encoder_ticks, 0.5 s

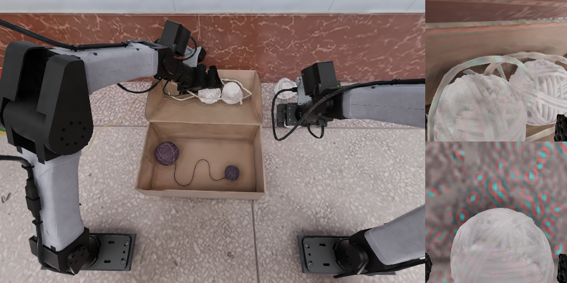R joints 11 105 56 -17 5 10, 383 -250 44, 39 -2 -92, -1 -100 1, 94. L joints -23 132 99 -24 24 -22, 483 30 79, 28 -57 -77, -22 -82 53, 94. Camera 50 5 588, 42 1 -91, 1 -100 -1
2178,3248,2681,1853,2102,2165,94,1791,3552,3170,1771,2326,1796,94

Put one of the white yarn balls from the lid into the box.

2172,3279,2672,1900,2096,2155,94,1777,3572,3147,1805,2295,1785,94
